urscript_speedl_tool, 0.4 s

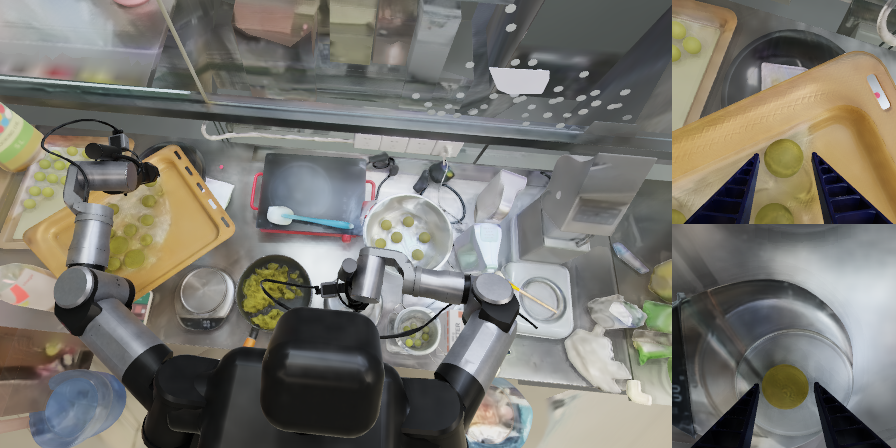R 68 1147 206, -15 99 0, -9 -1 100, 49. L -537 1003 522, -13 86 50, 97 0 25, 47. Camera 1195, 1 94 35, 100 -2 0

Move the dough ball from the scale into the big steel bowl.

speedl(in_tool([0.000, -0.001, 0.000, 0.00, 0.00, 0.00]), a=5) # right
rq_move(136) # right
speedl(in_tool([-0.043, -0.004, 0.056, -0.01, 0.00, 0.00]), a=5) # left
rq_move(137) # left
